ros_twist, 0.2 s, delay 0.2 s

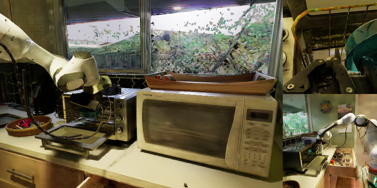R 722 16 173, 47 26 -84, -16 97 21, 29. Camera 52 -625 438, 85 49 -19, 50 -87 -1

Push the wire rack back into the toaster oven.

twist: {linear: {x: 0.000, y: 0.002, z: 0.000}, angular: {x: 0.00, y: 0.00, z: 0.00}}
gripper: {position: 0.028}
